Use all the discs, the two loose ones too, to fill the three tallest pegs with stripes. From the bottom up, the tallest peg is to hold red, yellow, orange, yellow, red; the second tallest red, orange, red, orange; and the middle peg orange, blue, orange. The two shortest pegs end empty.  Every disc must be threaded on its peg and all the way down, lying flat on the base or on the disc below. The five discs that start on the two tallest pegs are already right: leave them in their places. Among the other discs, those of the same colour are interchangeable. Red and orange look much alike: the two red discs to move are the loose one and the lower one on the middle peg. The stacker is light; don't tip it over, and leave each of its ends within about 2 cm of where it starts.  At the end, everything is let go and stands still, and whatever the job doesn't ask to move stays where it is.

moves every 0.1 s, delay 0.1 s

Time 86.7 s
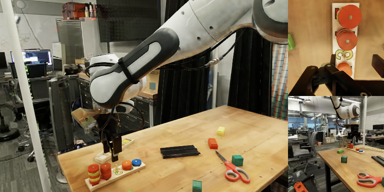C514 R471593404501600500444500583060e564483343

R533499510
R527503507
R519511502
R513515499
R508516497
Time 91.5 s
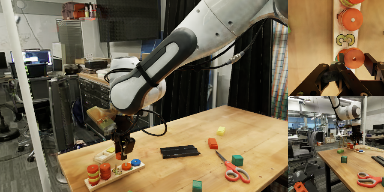C514 R475594404487599509442485580035e570478338

R502500484505502507490
R501501491503502504490
R499502496502502502490
R498502499502502502490
R497502500
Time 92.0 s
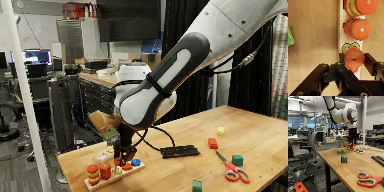C514 R475596400480597513444478580035e573475335

R496504502
R495506503
R495506504
R495505504
R496503504
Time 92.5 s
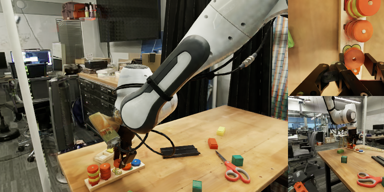C514 R475598400479597513444478580035e572476335

R496501504
R496500504
R496500504
R496500503
R496500503
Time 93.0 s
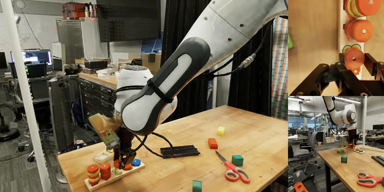C514 R475598400480597514445477580035e572476336

R497500502
R498500501
hold
hold
hold
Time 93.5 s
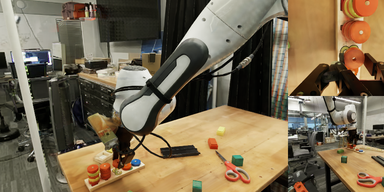C514 R474598401480597514445477580035e571477336

hold
R500500499
R499500499
R499501500
R499501500
R498501501
R498501501
R498501501
R498501501
R499501502
R499501502
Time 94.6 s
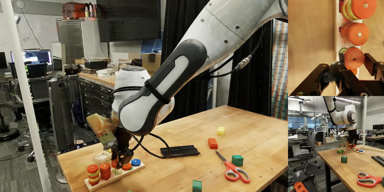C514 R473598401479597514445476580035e571477337

R499501502
R499501502
R499501502
R499501502
R499502502
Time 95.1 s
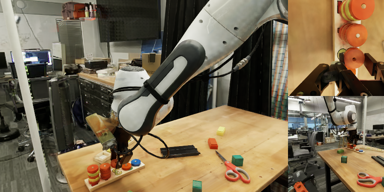C514 R472598402479597514445476580035e570477337

R499502502
R499502501
R500503501
R500504501
R500505501
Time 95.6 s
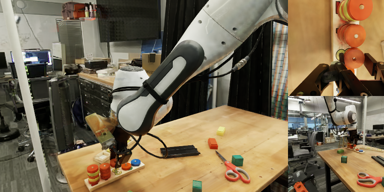C514 R471598402479597515445476580035e570478338

R500505501
R500506501
R500506501
R500506500
R501506500
R501506500
R501506500
R501506500
R501506500
R501506500
R501502500
R501498500
R501496500
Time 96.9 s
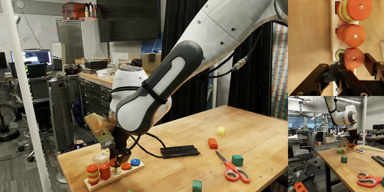C514 R471598403479597515445476580035e569478338

R501494500
R502492499
R504489497
R508490494
R511491492
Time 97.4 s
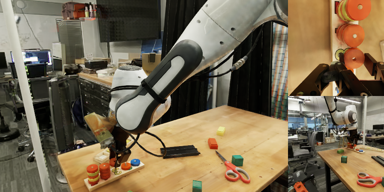C514 R471598403480597514445477580035e569478338

R514491490
R514491490
R514493491
R513494492
R510496494
R507497496500499500490
R505497497
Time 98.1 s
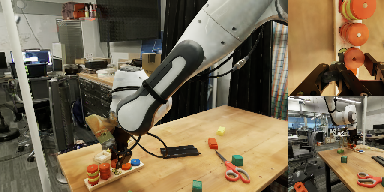C514 R472599402481597514445477580035e570477337

R505497497
R505497497
R505497497
R505497497
R505497497
R505497497
R505497497
R504497498
R503497499
R501496500
R499497500
R498498500
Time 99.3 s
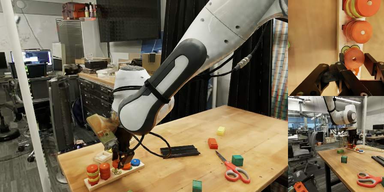C514 R474598401481597514444477580035e571477336

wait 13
R499502500
R498503501
R498503501
R498503501
R497502502
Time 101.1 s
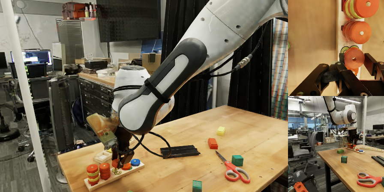C514 R473598401480597514444477580035e571477336

R497502502
R496501503
R496501503
R495500504
R495500504
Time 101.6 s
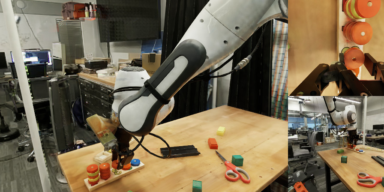C514 R473599401480597514444477580035e570477337

R495499505
R495500505
R494500505
R494500505
R494501505
R495501505
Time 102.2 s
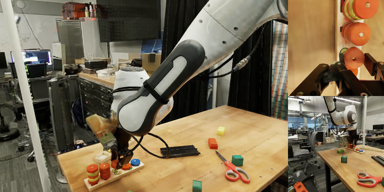C514 R472599401480597514444477580035e570477337

R495502505
R495502505
R495503504
R495504504
R496504504
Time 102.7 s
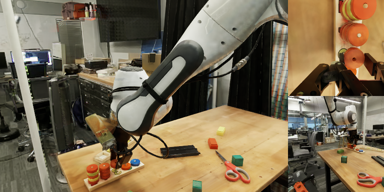C514 R472599402480597514444477580035e569478338

R496505504
R496505504
R496505504
R497505503
R497505503
R498502503
R498501502
R499501502
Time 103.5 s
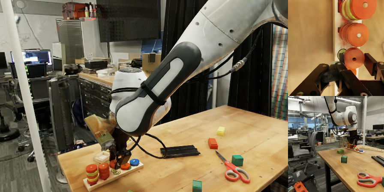C514 R471599402480597514444477580035e569478338

R500501502
R501501501
R501501501
R502501500
R502501500
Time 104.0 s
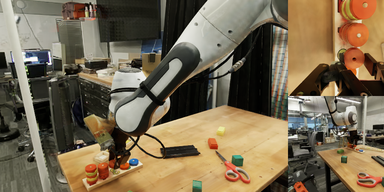C514 R470600403480597514444477580035e568479338

R502501500
R502501500
R501502500
R500503501
R500504501499501498490
R500506501498501497490
R500507501497501496490
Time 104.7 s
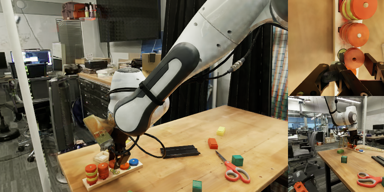C514 R470600403481597513443478579035e568479339

R500507501496501495490
R500507501495501494490
R500507501494501493490
R501507500494501493490
R502508499494501493490
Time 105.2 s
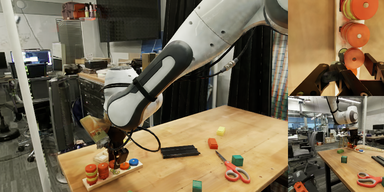C514 R470600403489599509442486580035e566481340

R503511499494501494490
R504513499494501494490
R504513498495501496490
R504515498495500496490
R505517498494500496490
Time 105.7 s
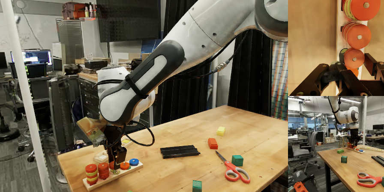C514 R471601403496600505442494581035e563483342

R505518498494500496490
R501510498496500498490
R499500498
R499500498
R499500498
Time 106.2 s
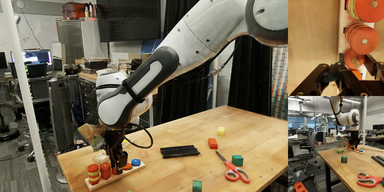C514 R473606402501600502442499582035e561486344

R499500498
R499500498
R499500498
R499500498
R499500498
R499500498
R499500498
R499500498
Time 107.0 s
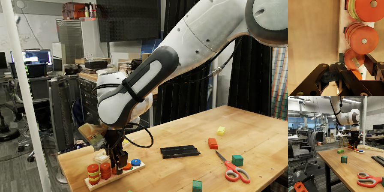C514 R473606402500600500442500581035e561486344

R499500498
hold
hold
R500500499500500500525
R500500499500500500525
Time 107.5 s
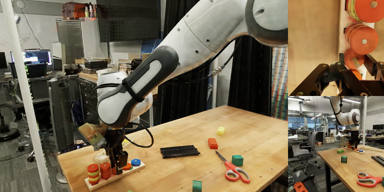C514 R472606402500600500442500581035e561486344

R500500499500500500525
R500498500500500500518
R500495501500500501510
R500494502
R500494502
